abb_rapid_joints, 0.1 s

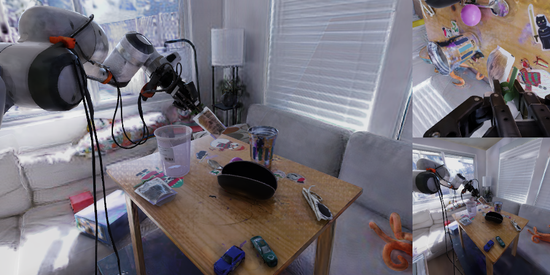R joints 22 34 12 -68 -53 92 32, 709 179 162, 31 -65 -69, 2 73 -68, 19. Camera 125 -460 415, 64 66 -38, 71 -70 -2
MoveAbsJ [21.7,33.7,11.6,-67.5,-52.8,91.8,32.2], vmax, fine, tool0;
g_MoveTo 19.0;

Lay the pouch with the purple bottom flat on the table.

MoveAbsJ [24.3,35.4,10.0,-76.1,-63.4,95.9,22.9], vmax, fine, tool0;
g_MoveTo 0.2;
